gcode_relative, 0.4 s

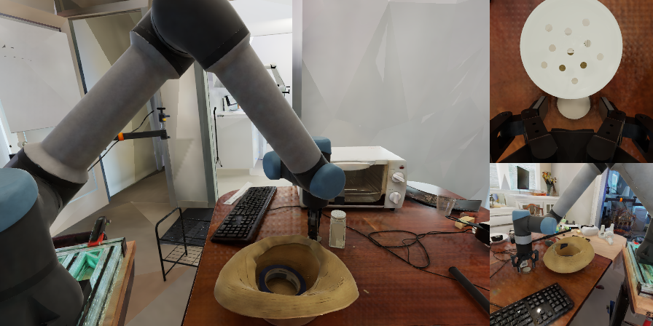R 622 219 22, 0 0 -100, -57 -82 0, 64. Camera 269 -379 455, 23 93 -28, 97 -25 -5

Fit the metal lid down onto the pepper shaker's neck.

G91 G1 X0.3 Y0.0 Z0.6 A0.0 B0.0 C0.0 S59.8
